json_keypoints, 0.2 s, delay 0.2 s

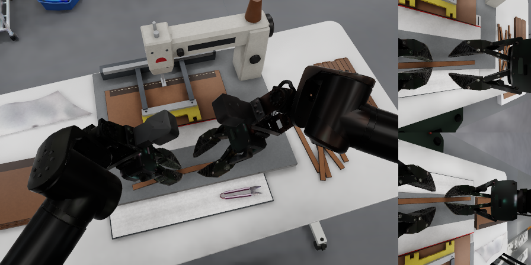R 442 37 118, 0 68 -73, 100 1 0, 36. L 443 89 97, 0 -54 -84, -100 -1 0, 14. Camera 148 106 834, 46 -11 -88, -23 -97 0
{"right": {"points": [442.5, -44.7, 205.7, 413.9, 37.1, 118.0, 470.2, 37.5, 118.1]}, "left": {"points": [442.9, 153.5, 197.8, 426.2, 88.8, 96.7, 459.9, 89.0, 96.6]}}

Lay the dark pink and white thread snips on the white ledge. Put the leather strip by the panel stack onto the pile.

{"right": {"points": [443.8, -41.2, 203.5, 418.8, 40.4, 115.6, 468.7, 40.8, 115.9]}, "left": {"points": [442.8, 153.5, 197.8, 429.2, 88.8, 96.7, 457.2, 89.1, 96.7]}}
